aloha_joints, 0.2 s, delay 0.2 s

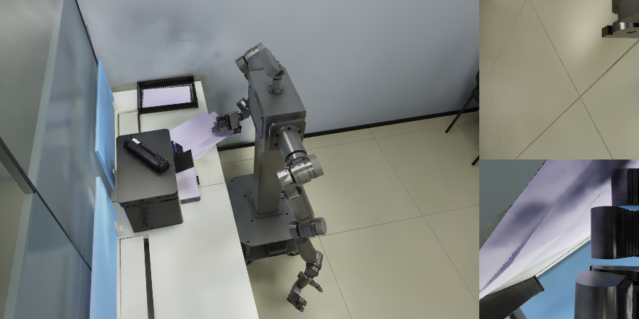R joints -124 86 -77 62 139 -102 -33, 229 -371 9, 84 -21 -50, -54 -28 -79, 6, tips -60 -80 124, -64 -104 128, -31 -93 94, -5 -90 64. L joints -68 -70 -160 -1 -82 -41 7, -87 617 -339, -84 43 -33, 47 29 -83, 123, tips -62 49 146, -92 187 128, -70 213 122, -11 105 32. Torso joints 11. Base. Camera 443 1272 1636, -14 -64 -76, -98 22 0
[-1.188, -1.224, -2.788, -0.014, -1.425, -0.712, 0.125, 0.95, -0.062, 0.049, 0.146, -0.092, 0.187, 0.128, -0.070, 0.213, 0.122, -0.011, 0.105, 0.032, -2.159, 1.502, -1.339, 1.076, 2.421, -1.777, -0.576, 0.05, -0.060, -0.080, 0.124, -0.064, -0.104, 0.128, -0.031, -0.093, 0.094, -0.005, -0.090, 0.064, 0.011, 0.000, 0.000, 0.000]

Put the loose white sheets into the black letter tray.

[-1.188, -1.224, -2.788, -0.014, -1.425, -0.712, 0.125, 0.96, -0.062, 0.049, 0.146, -0.092, 0.187, 0.127, -0.070, 0.213, 0.122, -0.011, 0.105, 0.032, -2.295, 1.517, -1.306, 1.441, 2.464, -1.589, -0.406, 0.01, -0.061, -0.084, 0.119, -0.062, -0.101, 0.125, -0.032, -0.097, 0.102, -0.005, -0.090, 0.065, 0.011, 0.000, 0.000, 0.000]
